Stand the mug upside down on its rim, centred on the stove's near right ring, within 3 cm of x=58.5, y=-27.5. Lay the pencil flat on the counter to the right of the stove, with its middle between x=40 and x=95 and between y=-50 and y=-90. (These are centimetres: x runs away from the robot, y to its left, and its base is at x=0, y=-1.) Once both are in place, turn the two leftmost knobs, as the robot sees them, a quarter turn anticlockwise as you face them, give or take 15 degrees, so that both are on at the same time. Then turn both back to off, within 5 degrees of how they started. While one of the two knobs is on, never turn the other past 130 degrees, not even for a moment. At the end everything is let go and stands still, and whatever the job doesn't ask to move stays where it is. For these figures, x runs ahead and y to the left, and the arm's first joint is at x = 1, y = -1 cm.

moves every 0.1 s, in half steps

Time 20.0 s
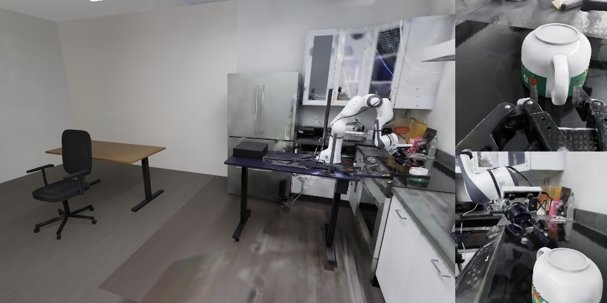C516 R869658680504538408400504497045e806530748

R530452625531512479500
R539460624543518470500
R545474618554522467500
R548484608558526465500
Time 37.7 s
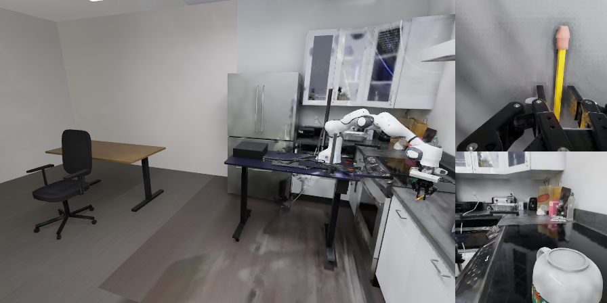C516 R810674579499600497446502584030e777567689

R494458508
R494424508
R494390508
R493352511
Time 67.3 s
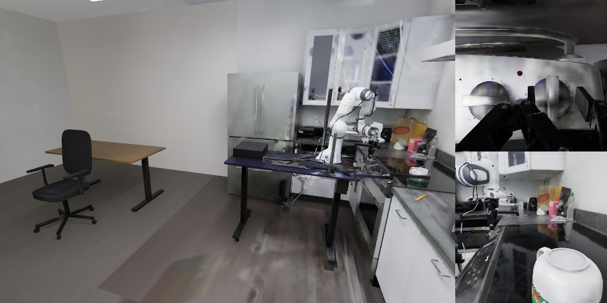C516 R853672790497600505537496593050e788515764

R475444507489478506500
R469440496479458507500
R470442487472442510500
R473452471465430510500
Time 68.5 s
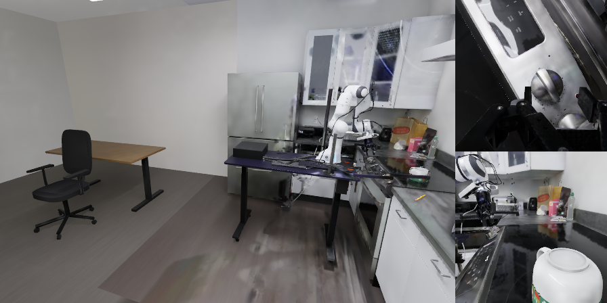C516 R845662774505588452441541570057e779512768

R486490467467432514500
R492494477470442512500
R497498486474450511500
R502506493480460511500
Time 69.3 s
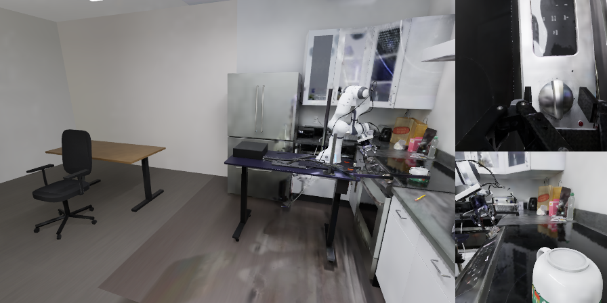C516 R846665770520578441418547534057e783513770

R516534497
R512538498
R506540500
R503534501
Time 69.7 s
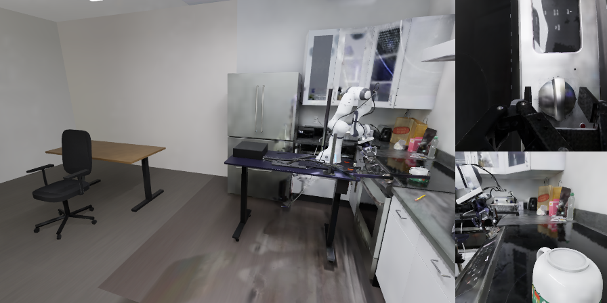C516 R847669769521578441418546533057e788515769

R501528502
R503518501
R503510501
R503506501
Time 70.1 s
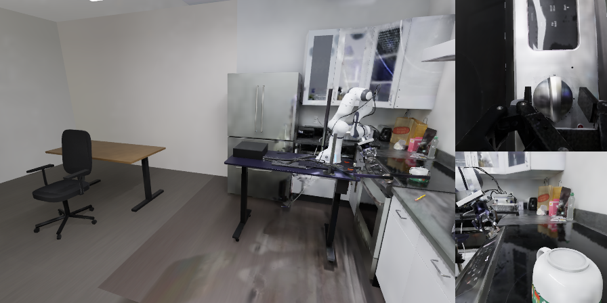C516 R847671769520579442417546533057e790517769

R503502501
hold
hold
hold
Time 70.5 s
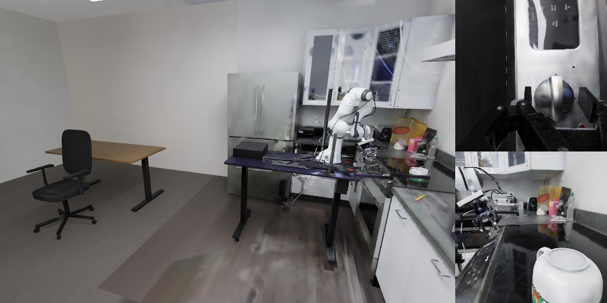C516 R847672769520578441418546533057e791517769

hold
hold
hold
R498500501501500502460
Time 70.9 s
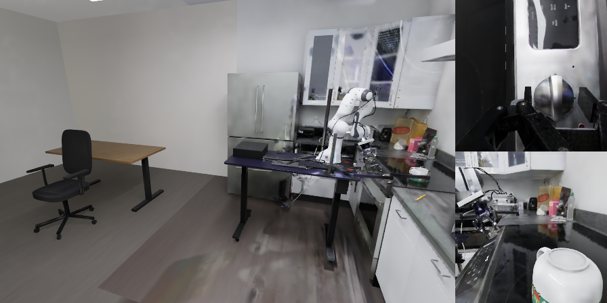C516 R847672769520578441417546533055e791517769

R500500500501500502460
R500500500501502502460
R499500498501502502460
R497500499499500503468
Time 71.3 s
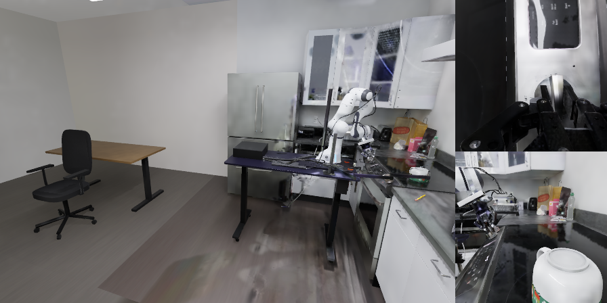C516 R847672769520578441417546533018e791517769

R498500501499500503478
R501498497498500501486
R501498497500500500486
R501498497500500500486
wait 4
R502498499506514498490
R502498499511526496490
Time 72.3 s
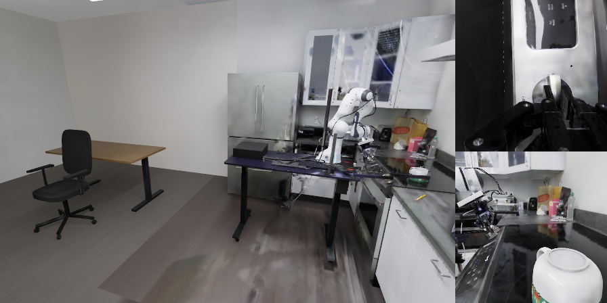C516 R847672770518579441418545536014e792518769

R500498500521544493490
R500498500528554490490
R500500500531562487490
R500500500535566486490
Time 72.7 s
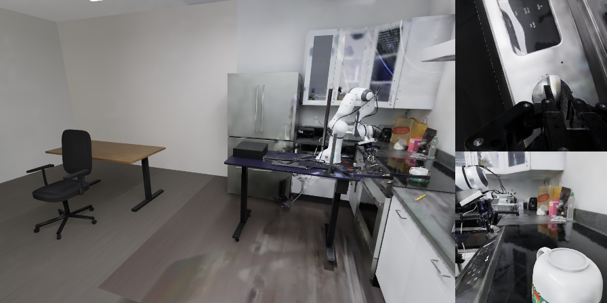C516 R847672770505585448432541561014e791517766

R499500503535568484490
R499500503535568484490
R499500503533568485490
R499500503532568483490
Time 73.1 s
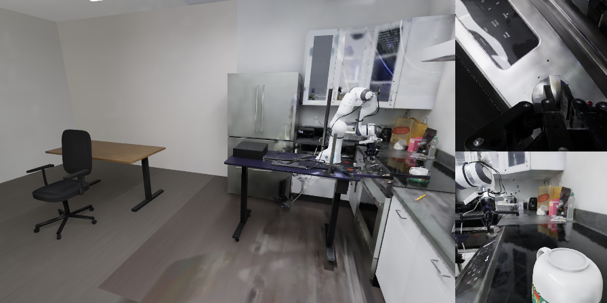C516 R847672770494593463460532586014e790516763

R499500503534568482490
R499500504534570482490
R499500504532570483490
R499500504532570483490
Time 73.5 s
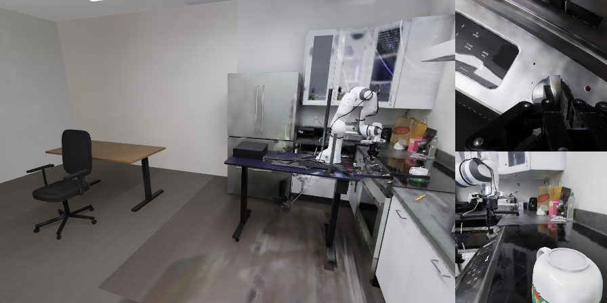C516 R846672770490597479489520597014e788515760

R499500504530568483490
R499500504530568483490
R499500504525556485490
R499500504519544487490
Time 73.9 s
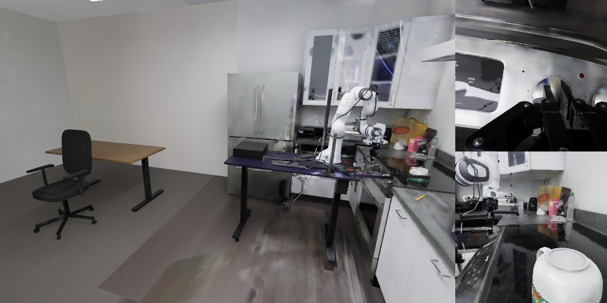C516 R846672770491600499525503597014e786514757

R499500504513530489490
R499500504509522490490
R499500504506514492490
R499500504502508493490
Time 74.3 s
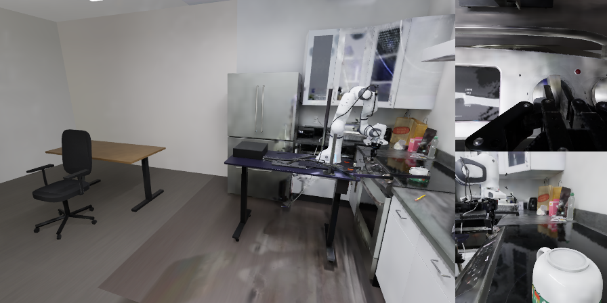C516 R847672770493600504535499594014e785514756

R499500504502504493490
R499500504502504493490
R499500504502504493490
R499500504500504494490
R499500504500502494490
R499500504500502494490
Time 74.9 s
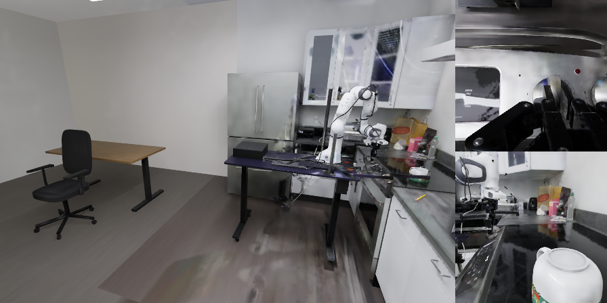C516 R847672770493600504535498594014e785514756

R499500504500502494536
R499500504500502494536
R499500503500502494535
R492500503499502498525
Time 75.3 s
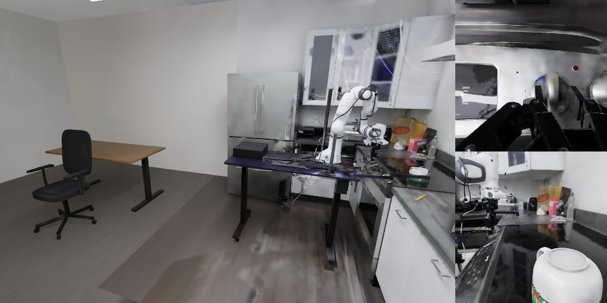C516 R847672771496600505535497594039e785514756

R492500501500502500515
R494498500500502500506
hold
hold
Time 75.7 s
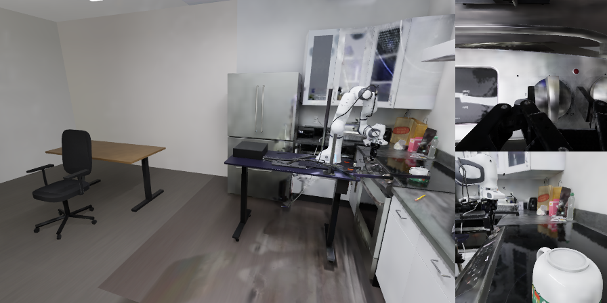C516 R847673771496600505536497593050e785514756

hold
hold
hold
hold
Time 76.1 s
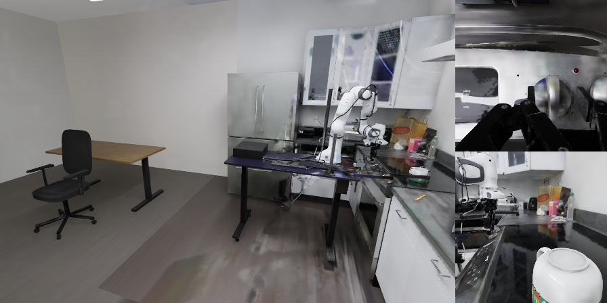C516 R847672771496600505536497593050e784514756

hold
R498482501
R498464501
R497448499
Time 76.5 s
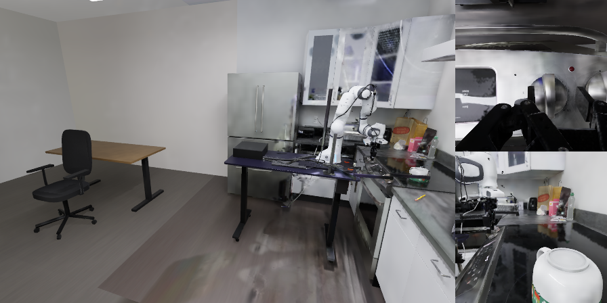C516 R847671772497600506538496592050e783513757

R494438496
R491436492494496502500
R489438493494496502500
R489456493497494503500
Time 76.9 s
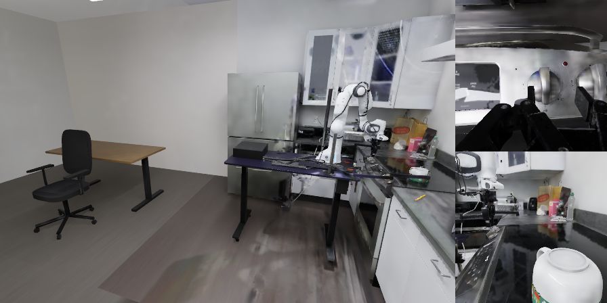C516 R847662772497600505539497592050e774509763

R490472495497494503500
R492486496499494503500
R494496500
R496500501501496504500
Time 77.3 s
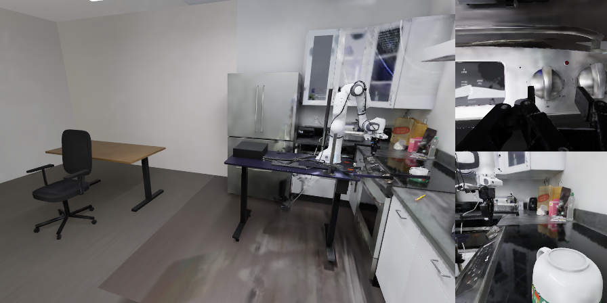C516 R846659771497600503538498593050e770508765

R497500503501496504500
hold
hold
R505498502
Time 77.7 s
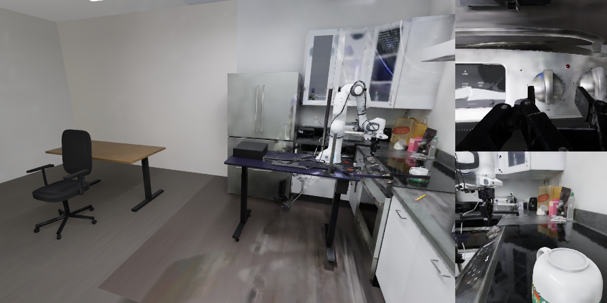C516 R845660771496600503537498593050e770508765

R507496502
R507498502
R504498501
hold
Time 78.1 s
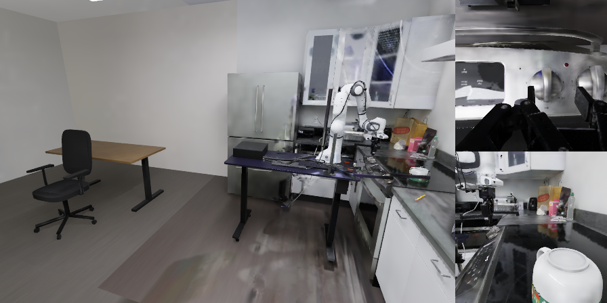C516 R846659771496600504536498593050e770508765

hold
hold
hold
hold
